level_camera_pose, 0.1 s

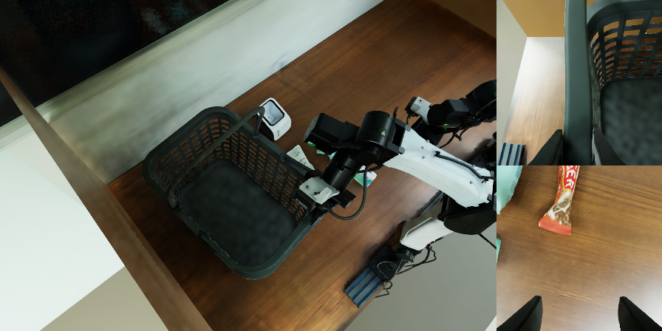R 494 846 536, -35 89 29, 62 -1 78, 48. L 131 682 218, -44 71 -55, -72 10 69, 20. Camera 1011, -1 89 45, 100 1 0
R623712384465589529562499578048 L533670304456571445428510569020

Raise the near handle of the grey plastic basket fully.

R623712384465589529562499578049 L533671304456571445428509569042
